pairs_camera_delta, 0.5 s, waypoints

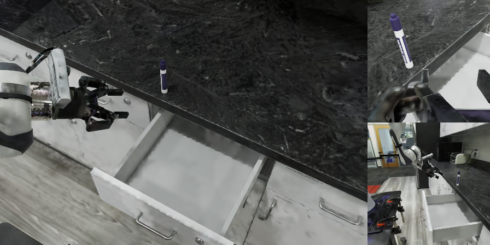R -151 -47 939, 88 -1 48, 25 87 -43, 61. Camera 814, 0 -59 -81

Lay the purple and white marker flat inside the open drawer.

position x=+34 y=-67 z=+57 rotation rx=-6.6 ry=+5.3 rz=-12.0 grip=+19
